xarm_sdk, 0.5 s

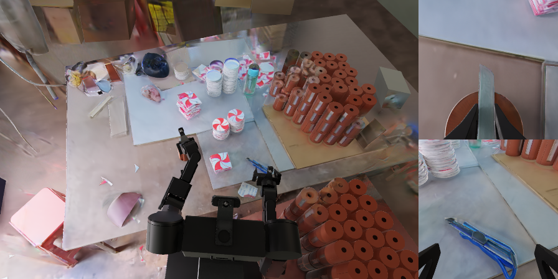R 438 -241 101, 93 -2 -37, -2 -100 0, 99. L 569 225 109, 57 33 -75, 50 -87 0, 16. Camera -179 50 1384, 53 2 -85, 6 -100 2
right.set_servo_cartesian([438.1, -240.8, 101.5, 179.7, -68.1, -1.0])
right.set_gripper_position(843)
left.set_servo_cartesian([569.0, 225.0, 108.8, 179.9, -41.0, 30.0])
left.set_gripper_position(133)

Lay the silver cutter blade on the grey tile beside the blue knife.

left.set_servo_cartesian([566.4, 221.9, 141.2, 179.9, -40.5, 29.7])
left.set_gripper_position(0)
